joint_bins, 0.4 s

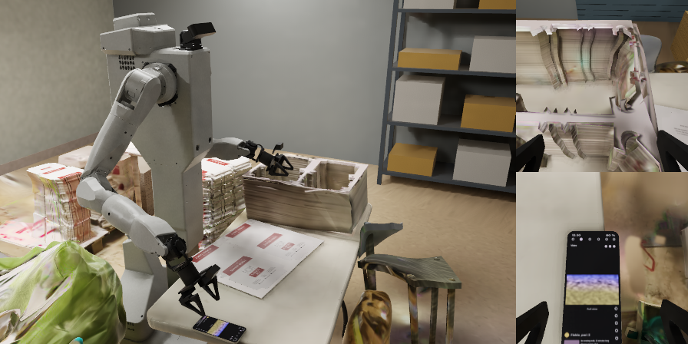R joints 21 -30 -22 89 -19 -41 20, 440 -598 100, 61 -6 -79, -8 -100 1, 89. L joints -32 4 3 -126 5 27 0, 437 257 256, 92 2 -39, 1 -100 -1, 89. Camera 1015 -1711 997, -33 88 -34, 94 35 0

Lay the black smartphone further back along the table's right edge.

128 124 131 125 122 129 125 253 128 128 128 128 128 128 128 253
